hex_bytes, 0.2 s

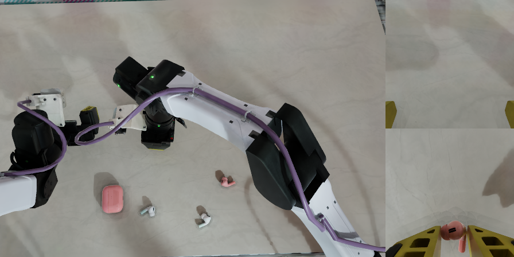R -91 763 330, -15 99 2, 4 -1 100, 22. L -296 737 382, 0 49 87, 100 -4 2, 93. Camera 795, -1 91 42, 100 1 0

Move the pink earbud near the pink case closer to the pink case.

7EB7F383F8017EC805CA6800800800800800800000
